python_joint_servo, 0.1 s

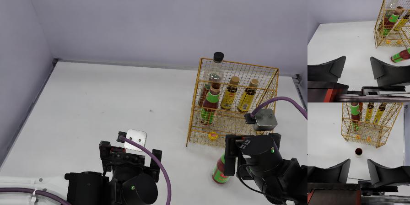R joints 49 48 54 -51 33 28, 201 -190 217, 81 10 -58, 12 -99 1, 59. L joints -79 68 45 -22 -70 -41, 200 79 191, 97 -6 -25, -7 -100 -2, 83. Camera -107 -1 777, 64 7 -77, 10 -100 0
right.servo_j([0.855, 0.831, 0.945, -0.884, 0.583, 0.490])
right.gripper.move(0.059)
left.servo_j([-1.386, 1.181, 0.790, -0.381, -1.216, -0.717])
left.gripper.move(0.083)

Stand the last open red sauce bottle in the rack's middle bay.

right.servo_j([0.787, 0.857, 0.899, -0.785, 0.531, 0.433])
right.gripper.move(0.060)
left.gripper.move(0.084)
